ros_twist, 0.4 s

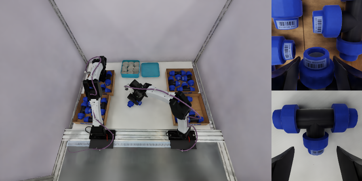R 268 29 76, 22 34 -91, 84 -54 0, 76. L 490 355 69, 7 43 -90, 100 3 9, 55. Camera -159 -4 981, 49 5 -87, 1 -100 -5

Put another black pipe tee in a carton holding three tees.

right_twist: {linear: {x: -0.004, y: -0.008, z: -0.079}, angular: {x: 0.00, y: 0.02, z: 0.00}}
right_gripper: {position: 0.076}
left_twist: {linear: {x: -0.006, y: -0.013, z: -0.089}, angular: {x: 0.00, y: 0.03, z: 0.02}}
left_gripper: {position: 0.015}
